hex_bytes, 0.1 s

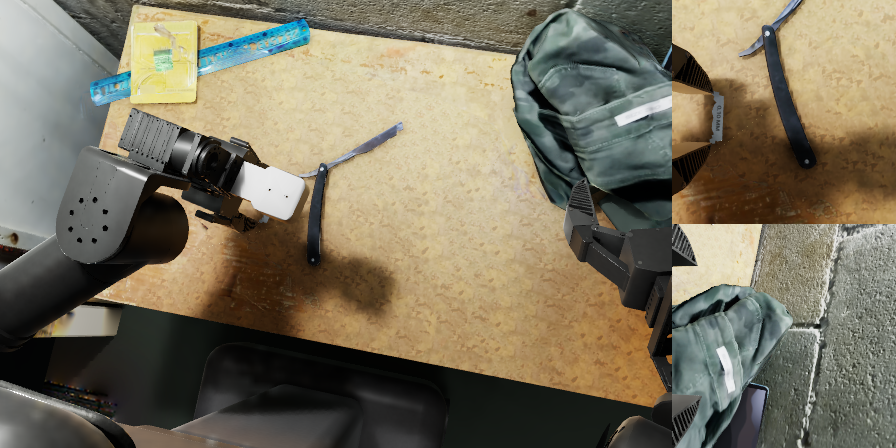R 207 630 149, -5 56 83, 100 -1 6, 94. L -212 822 169, 11 99 -5, -41 -1 -91, 41. Camera 855, -12 98 16, 99 13 0

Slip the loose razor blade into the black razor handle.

80080080080080080000086E7F88138057F077E9FC
